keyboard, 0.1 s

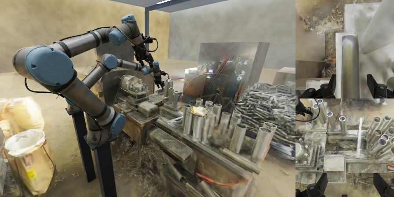R 0 144 946, 37 87 33, 65 1 -76, 88. L 149 470 1508, 27 94 21, 62 0 -79, 64. Camera 1496, 0 37 93, 100 0 0

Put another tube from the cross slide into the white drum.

L> d1 f2 w1
